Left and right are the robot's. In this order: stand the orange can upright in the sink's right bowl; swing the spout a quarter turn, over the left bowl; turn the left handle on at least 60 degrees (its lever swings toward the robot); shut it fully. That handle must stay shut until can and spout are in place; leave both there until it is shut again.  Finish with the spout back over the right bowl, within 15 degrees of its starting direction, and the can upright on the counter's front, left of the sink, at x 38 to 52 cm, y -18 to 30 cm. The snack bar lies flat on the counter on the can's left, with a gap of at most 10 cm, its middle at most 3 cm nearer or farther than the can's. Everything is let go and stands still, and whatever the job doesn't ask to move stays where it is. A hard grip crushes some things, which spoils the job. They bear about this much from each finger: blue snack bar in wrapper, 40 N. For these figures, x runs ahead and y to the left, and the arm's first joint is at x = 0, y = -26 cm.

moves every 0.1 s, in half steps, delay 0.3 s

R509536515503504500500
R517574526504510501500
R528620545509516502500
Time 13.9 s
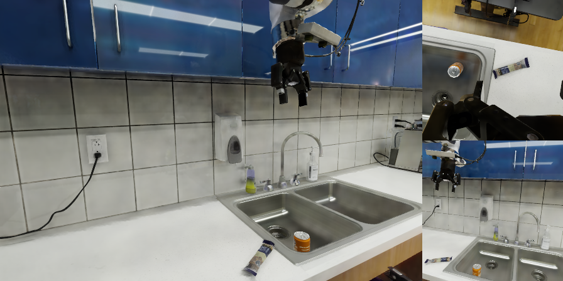C508 R560501391504598483419493442087e609438296

R541650555510520500500
R546664559513522500500
R548666558513522500500
R547664557513522500500
R547662557513524500500
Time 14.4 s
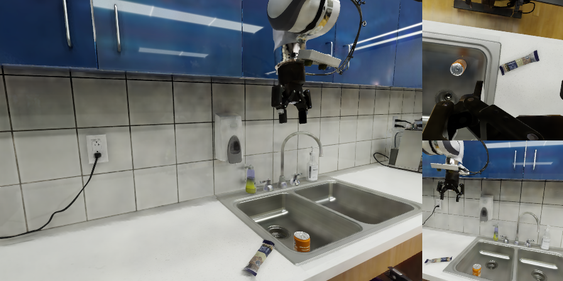C508 R563521399502599486415494448087e608438298

R546660559514524498500
R546660561514524498500
R546660561514522498500
R546662561511522499500
R546662564511522499500
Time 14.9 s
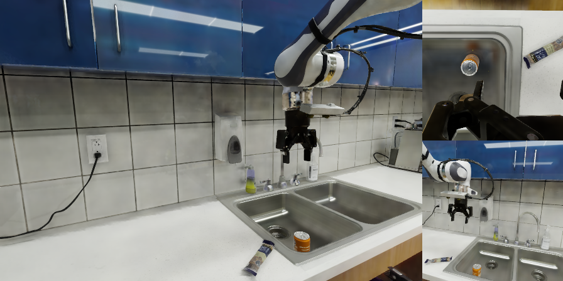C508 R571552409499600494408497460087e604439309

R543664565511522499500
R541662565513524500500
R539660564512524501500
R534644560510522503500
R531630557509520502500
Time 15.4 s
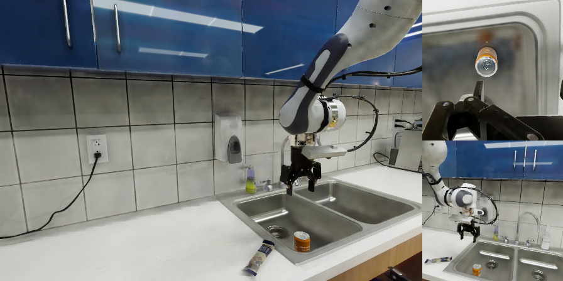C508 R580585421499600503404500473087e598444331

R524602554507516501500
R516582548506512502500
R507548536505508504500
R502524527503504502500
R498506519
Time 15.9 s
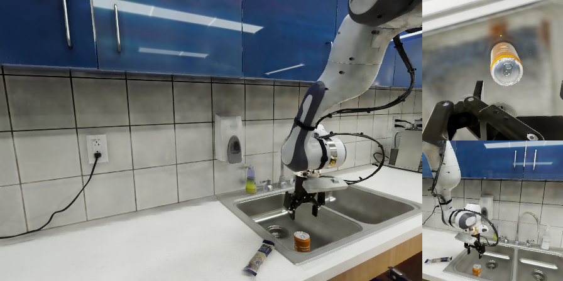C508 R585607428500600507401501483087e594453349

R496498515
R497496510
R498498509
R498498506
R500500503
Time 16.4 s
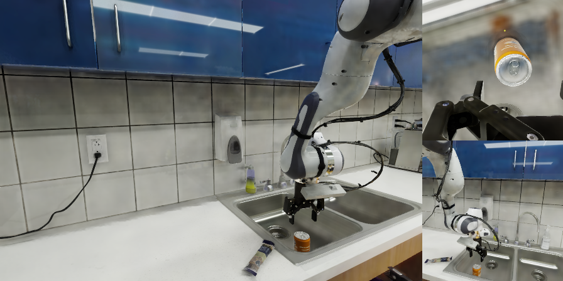C508 R585609430500600508401501484087e593456353

R502500501
hold
hold
hold
hold
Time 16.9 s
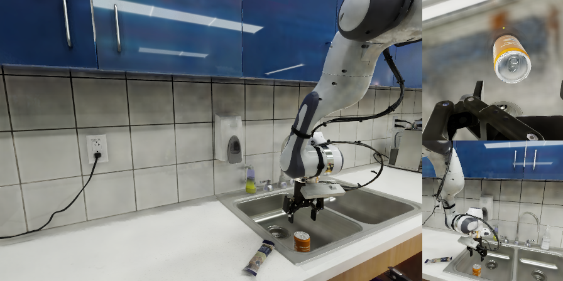C508 R585609431499600508401500484087e593457354

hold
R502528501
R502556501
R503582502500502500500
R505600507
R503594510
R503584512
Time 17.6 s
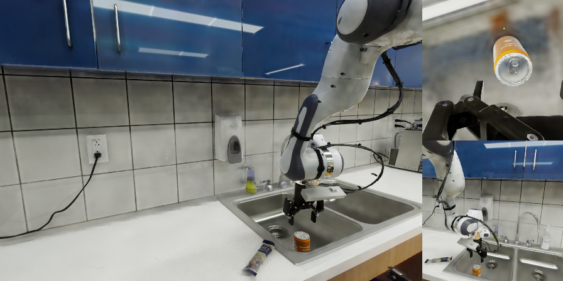C508 R585615430499600508401500485087e593460357

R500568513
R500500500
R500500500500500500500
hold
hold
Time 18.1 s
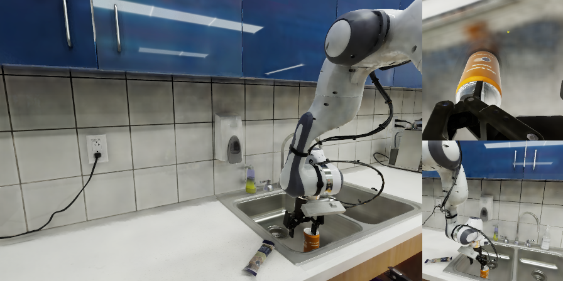C508 R586623431499600509401500485087e593465363

R509478505
R517454508500504500500
R546456523499510502500
R571460533497516500500
R572488528494516501500
R561514520493512499500
R532540508493506499500
R510562500493502499500
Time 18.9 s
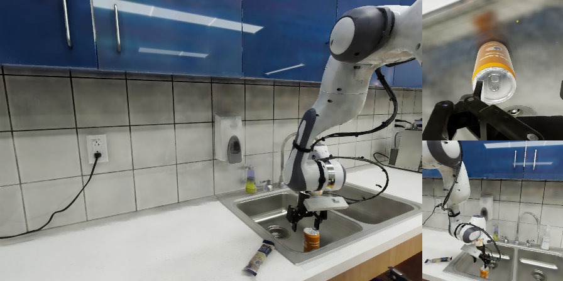C508 R595619437499599512400500493087e595466364

R498568499493500499500
R495568503
R497546508
R498526509
R501510508
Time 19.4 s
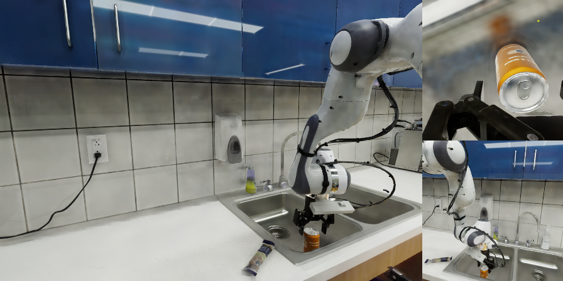C508 R598628436500600508400500494087e598470367

R501500508
R501498506
hold
hold
hold
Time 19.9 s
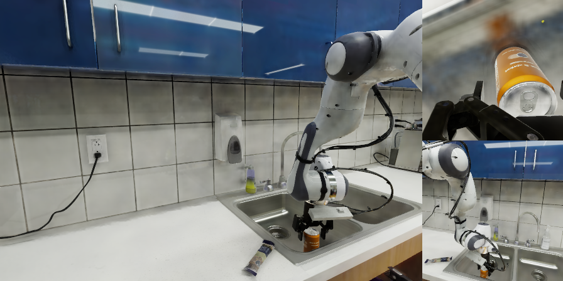C508 R598631437500600508400500494087e597473370

hold
R500500497500500500460
R500500497500500500460
R500500497500500500460
R500500497500500500460
R501500498500500500460
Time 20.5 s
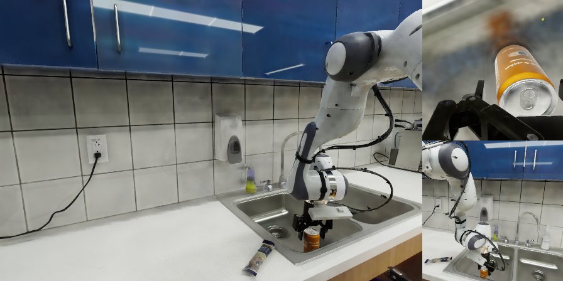C508 R598631437500600509400500494074e597473370

R501500498500500500460
R501500498500500500460
R501500498500500500460
hold
hold
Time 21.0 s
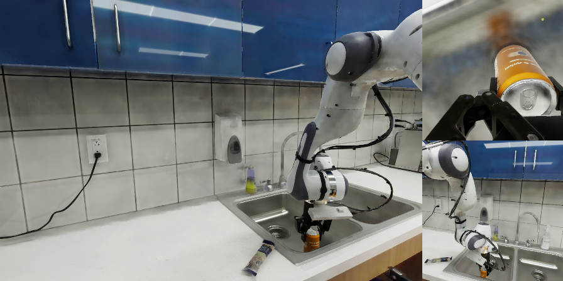C508 R598631437500600508400500494057e598472369

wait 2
R503462500
R506424502
R521370509500504500490
R534326514498506499490
R550298517497508500490
R557290514497508500490
R580316525496512499490
R602348535497516498490
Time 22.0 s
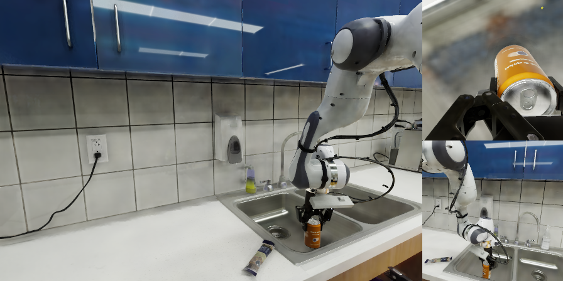C508 R602615442499600510400500497057e599465363

R629400553497522498490
R648442570495524496490
R658472583495526496490
R661490596494526498490
R658510603496526499490
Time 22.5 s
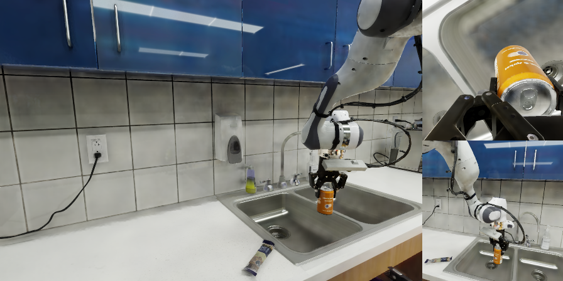C508 R622589450500599510400499509057e605455353

R653522610496528499490
R633564602496522499490
R615598593496518499490
R582636577496512499490
R556658564497508498490
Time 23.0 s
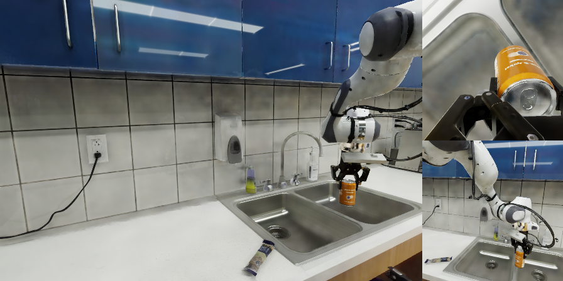C508 R652591464502600509404499526057e614466363

R532646553498506499490
R522624550
R514592547
R511566544
R508550539
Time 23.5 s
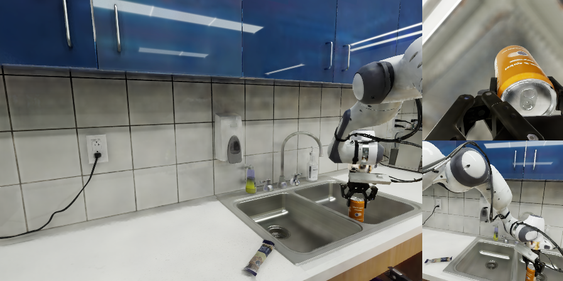C508 R664619470502600506405500533057e621487376

R504542534
R502524530
R502510527
R500500523
R500500520
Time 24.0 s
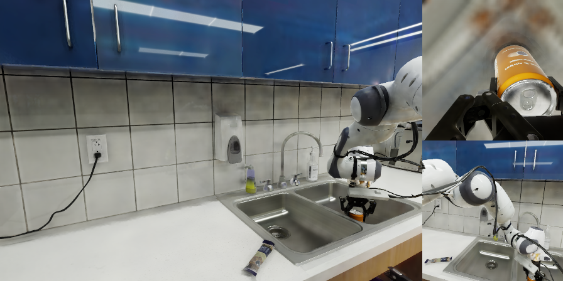C508 R666631472502600506406500533058e623498380

R498500519
R496500518
R497500513
R498500509
R499500504
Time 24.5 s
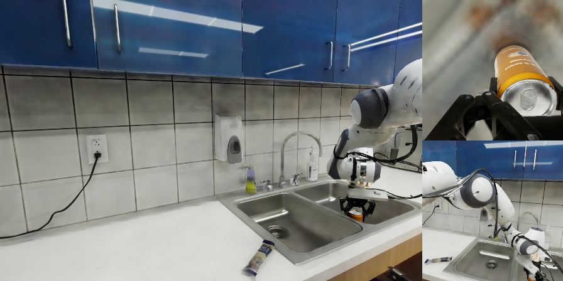C508 R666631474502600507405500533057e623500381

hold
hold
hold
hold
R498500499498500499521
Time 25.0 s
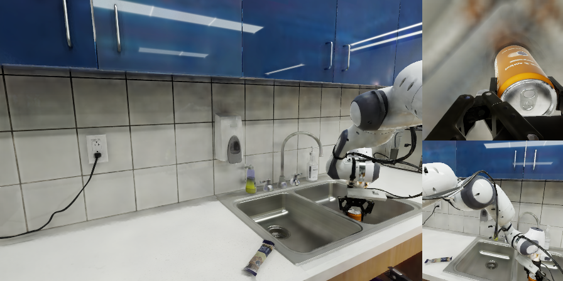C508 R666631475503600508406500533057e623501381

R498500499498500499521
R498500499498500499521
R500500497498500499514
R502498497498500499505
R504498498
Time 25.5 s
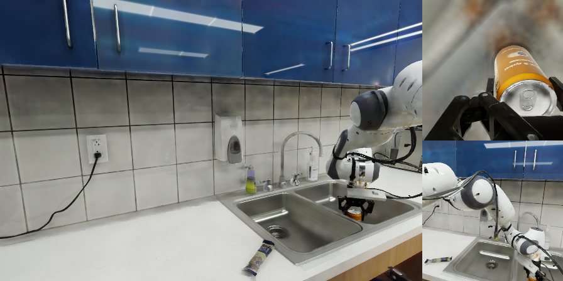C508 R665631476503600508406500534073e623501381

R505498497
R505498497
R502498497
R502500497
hold
hold
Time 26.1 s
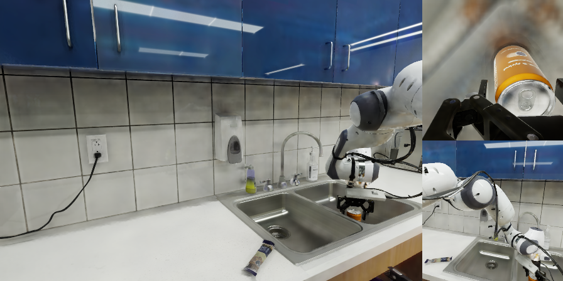C508 R666631476503600508406500534078e623501381

R498462499504500498509
R498426499510500497509
R496374502517500495480
R493336499519500495473
R486324505533500490476
R481326508547498486486
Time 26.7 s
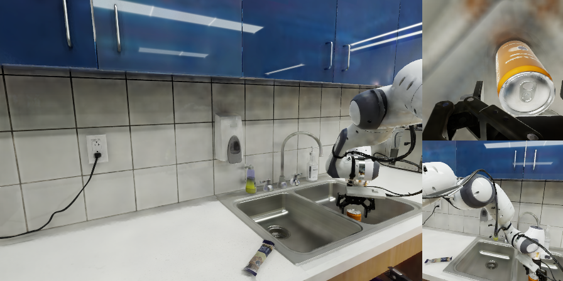C508 R667626478505599511406501533084e622497379

R474340510555498482500
R469354511559498483500
R468358515559496483500
R472358519558496482500
R475360526558496482500
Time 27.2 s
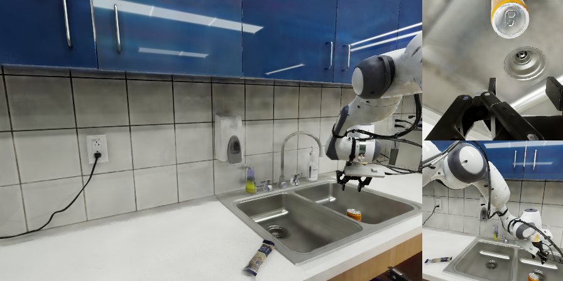C508 R667595488516591539406501535060e619479373

R477360533558496482500
R471374541544478486500
R466386547530458491500
R466396552521448493500
R479396560518446494500
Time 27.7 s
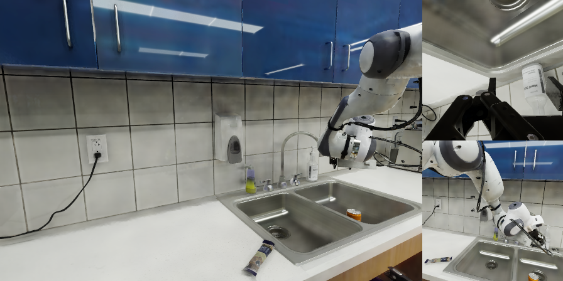C508 R660570499522568570405498531060e623472366

R484414556514454495500
R481436556512460497500
R485462542510474497500
R492480529507484498500
R496490518505492497500
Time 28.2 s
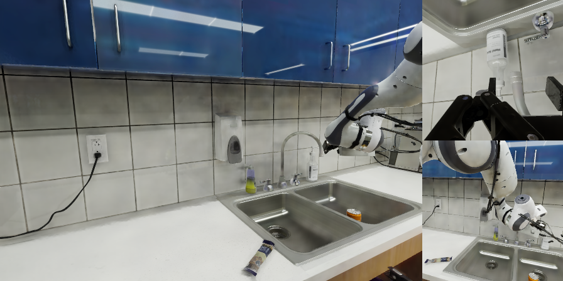C508 R653554509499560580400499499060e640472360

R497490510504494498500
R499488507502494497500
R501486506502496497500
R503488502
R503494500
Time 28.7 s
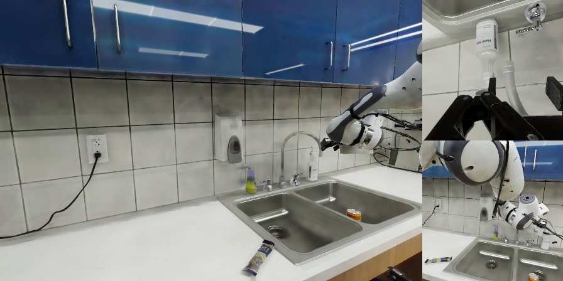C508 R652553511495559581400499495060e645476359

hold
hold
hold
hold
hold
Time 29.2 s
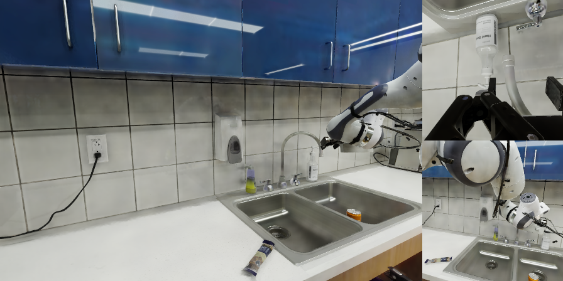C508 R652552512495558581400500494060e646476359

R498510519500500500490
R499518540500500500490
R497526562502500501492
R498530577
R499534586
R501534590
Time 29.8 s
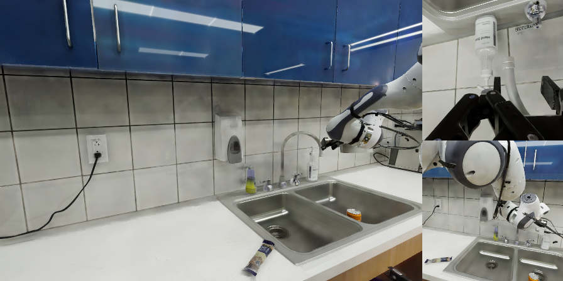C508 R652553514494559581400499493050e645479361

R503530581
R503524574
R505516555
R506506538
R504502524504502495474
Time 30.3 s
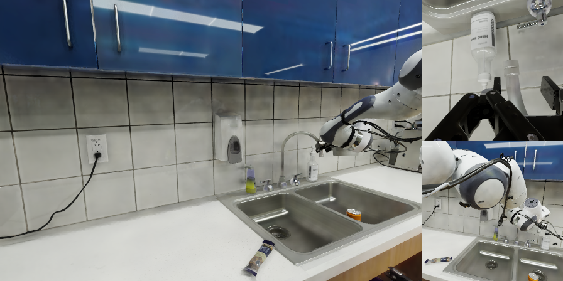C508 R651560527493559581400498493050e643490369

R503498515501500496474
R501498511501500496477
R499498507501500496487
R498500506
R495502503
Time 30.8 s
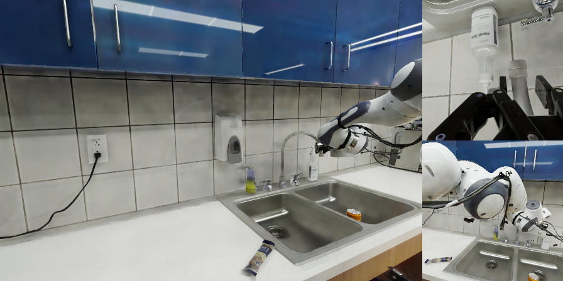C508 R652560530494558581400499493027e642494372

R498502503
hold
hold
hold
hold
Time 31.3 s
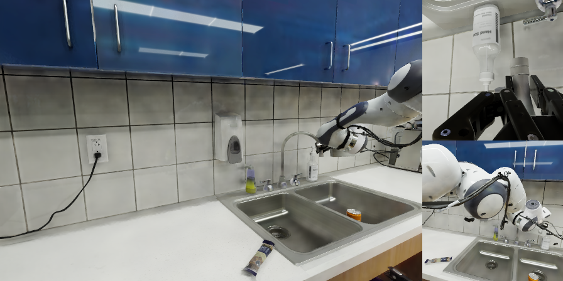C508 R652560531495558581400501493024e641495373

hold
R489502471
R479502446499502502500
R466502420496504502500
R452502396493504502500
R436504384490502503500
R427504376489502501500
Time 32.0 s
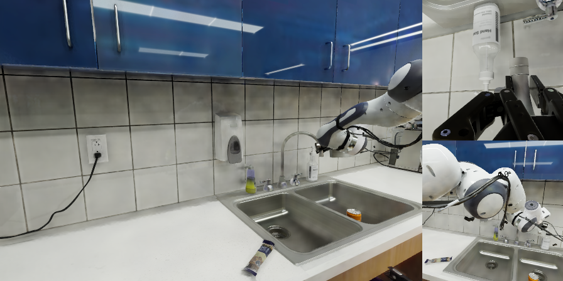C508 R651560528496556583400501494024e640491371

R415504378489502501500
R407502379489500501500
R402500388490502503500
R403494396492502501500
R406490406493504499500
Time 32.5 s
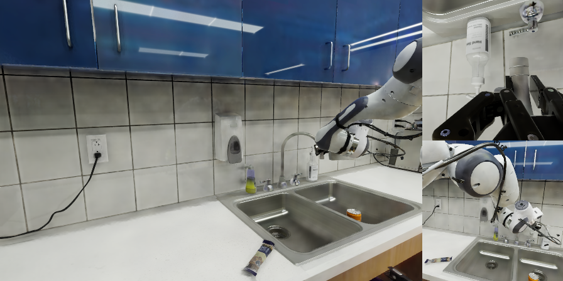C508 R642561515497558581400501496024e637480367

R410486411493504499500
R409484421494506498500
R412482428496506499500
R410482437496506499500
R409482444496504499500
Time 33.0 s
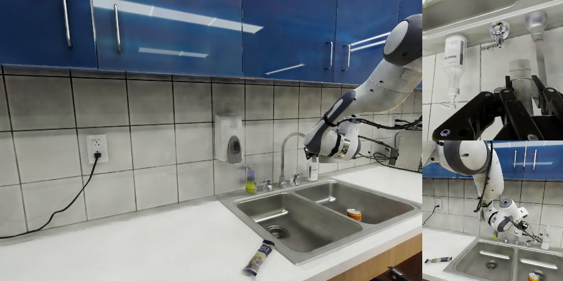C508 R623562503496561579400499496024e626469364

R411484455497504498500
R412484464498506499500
R411486474
R411486481498504499500
R426488488
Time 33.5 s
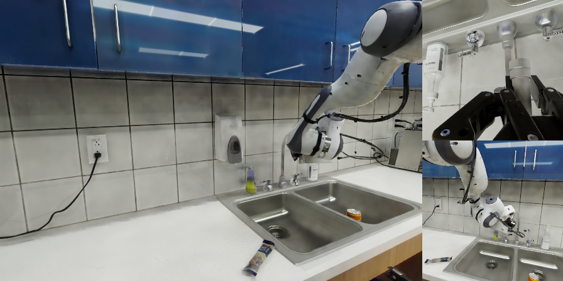C508 R604562498498563577400499498024e610464363

R438490495497502498500
R467496494
R488498493
R502502494
R511504493
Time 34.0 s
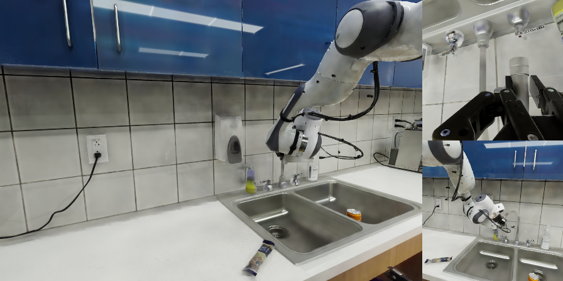C508 R588560498500563578400499501024e596463362

R509504495
R505504494
R502502494
R502498494
R501498496
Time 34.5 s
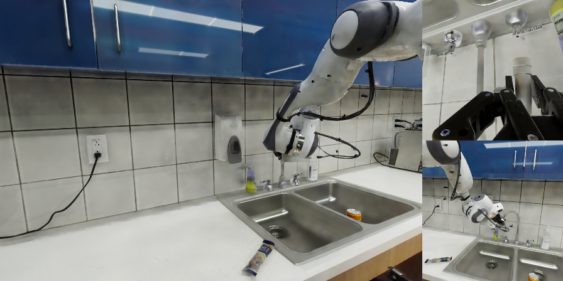C508 R588560497501564577400500501024e594463361

R501496496
R501496496
R501498496
R501500496
R501502496
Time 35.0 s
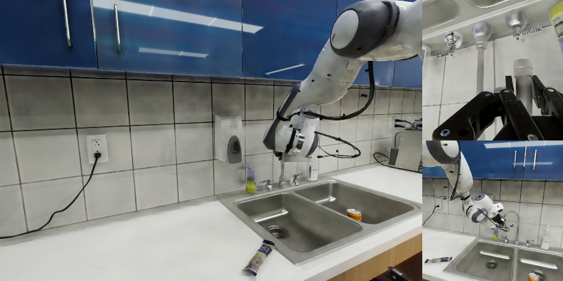C508 R588560497500564577400500500024e594463361

R502502494
R502502494
R502502497
hold
hold
hold
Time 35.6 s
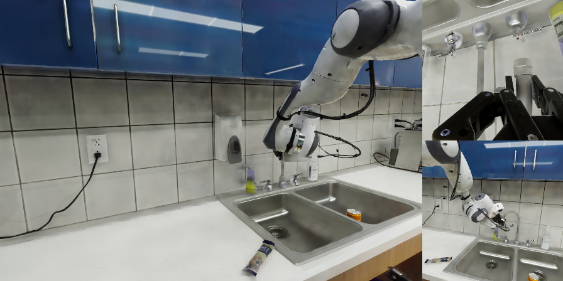C508 R589560497500564577400500500024e594463361

R498500499500500500521
R498500499500500500521
R498500499500500500519
R499498502500500500509
hold
hold
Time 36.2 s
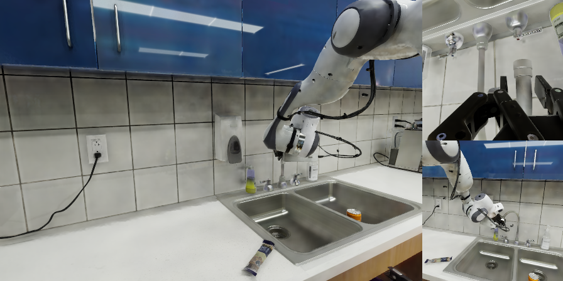C508 R589560497500565576400500501045e594463361

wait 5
R498500470500500500510
R500500439500500500510
R493510415500504503508
R490514403501510508500
R476534423500524520500
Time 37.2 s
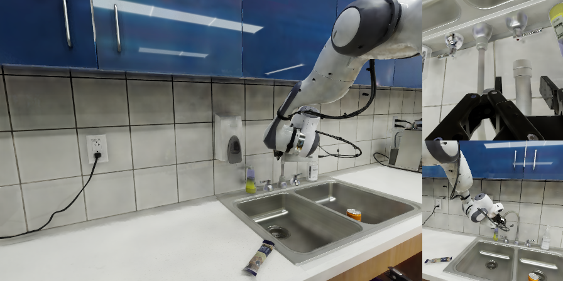C508 R588561495500565576400500500055e594462360

R465550447498536532500
R456562475498546539500
R450570499498550542500
R453574524499552543487
R459574549501552541487
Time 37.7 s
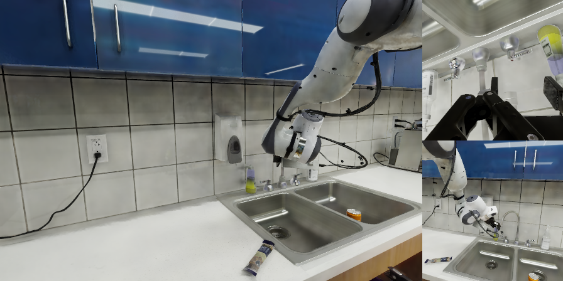C508 R582569480501570572403484517055e591461358

R470574578508550545490e460592570
R475572600514548547500
R485570620519546548500
R492564636522544550500
R498558648526544551500
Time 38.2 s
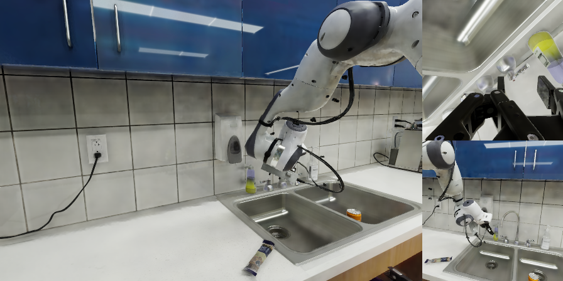C508 R573579484501571570418461541042e586469363

R501556654528546552500
R505554646527544549500
R501554638527542547500
R501550618526532535500e488660544
R507548602524522524500e491650534
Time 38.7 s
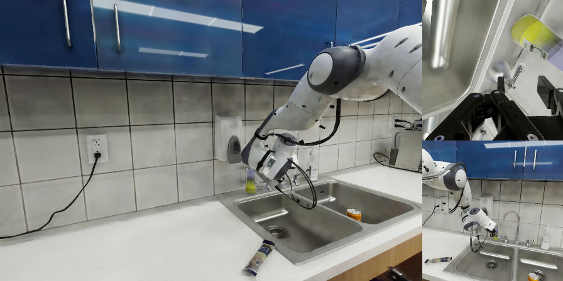C508 R570589507497564576449433554042e587489376

R508546587524514519500
R507544582522510514500
R510542571519508512500
R511538564515506510500
R509530547512506507500
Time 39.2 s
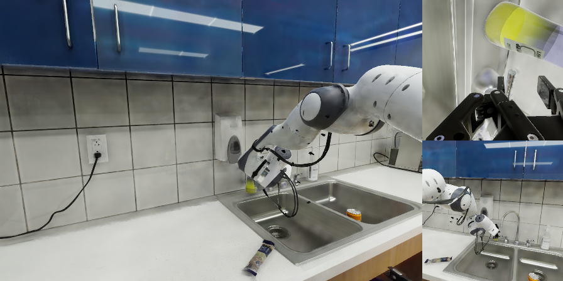C508 R569595521496557582464423552042e587507382

R507520533510504503500
R504522521509504502479
R502528514506504502479
R503528510506504502482
R504522508506504502492
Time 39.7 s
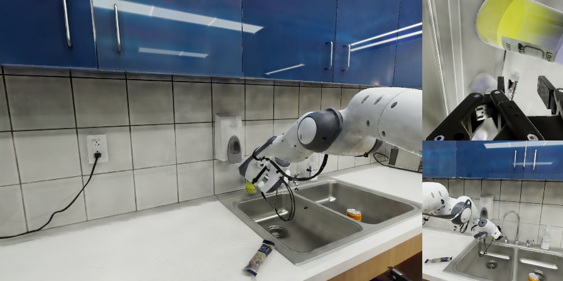C508 R570599528496553585467419549034e586520383

R503512510506504502500
R504510508506504502500
R505510507
R503510505
R503510505
